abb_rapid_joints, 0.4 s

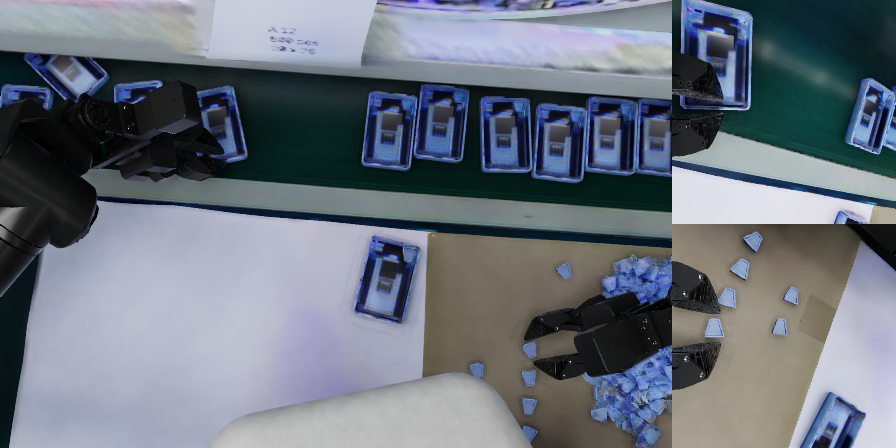R joints 32 -68 -1 -122 5 -4 70, 195 -256 19, -20 46 -87, 92 40 0, 28. L joints -19 52 -30 -109 5 44 -58, 432 205 24, 15 -51 -85, -96 -29 0, 11. Camera 185 18 953, 17 1 -98, 7 -100 0
T_ROB_R: MoveAbsJ [32.2,-68.4,-1.5,-122.0,5.3,-4.3,69.5], vmax, fine, tool0;
T_ROB_R: g_MoveTo 28.2;
T_ROB_L: MoveAbsJ [-18.8,52.2,-30.1,-109.1,5.2,43.9,-58.3], vmax, fine, tool0;
T_ROB_L: g_MoveTo 11.1;

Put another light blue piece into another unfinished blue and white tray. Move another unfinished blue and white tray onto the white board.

T_ROB_R: MoveAbsJ [30.2,-67.7,1.1,-120.8,6.2,-4.8,69.3], vmax, fine, tool0;
T_ROB_R: g_MoveTo 12.3;
T_ROB_L: MoveAbsJ [-18.3,51.6,-30.5,-107.8,4.8,42.6,-57.7], vmax, fine, tool0;
T_ROB_L: g_MoveTo 0.0;
